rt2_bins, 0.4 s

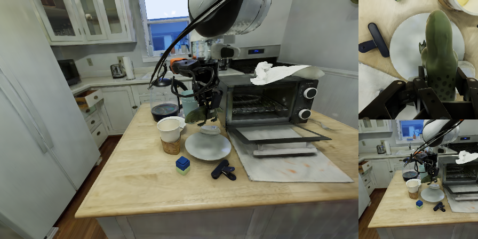R 659 80 147, -1 -1 -100, 96 -27 0, 42. Camera 379 407 350, 71 -53 -46, -63 -77 -7

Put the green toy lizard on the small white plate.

0 128 129 100 129 128 127 249
